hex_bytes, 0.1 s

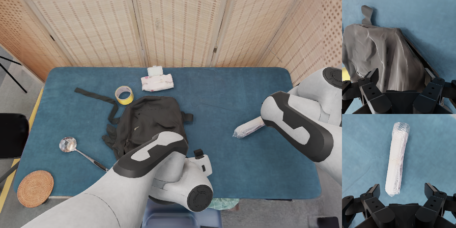R 403 697 289, 3 100 9, 58 6 -81, 79. L 11 767 153, -16 86 48, 27 51 -82, 76. Camera 888, -1 91 41, 100 1 0

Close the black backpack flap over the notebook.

82282B7F77D282683B1207FD85683C7F27F27F51AA
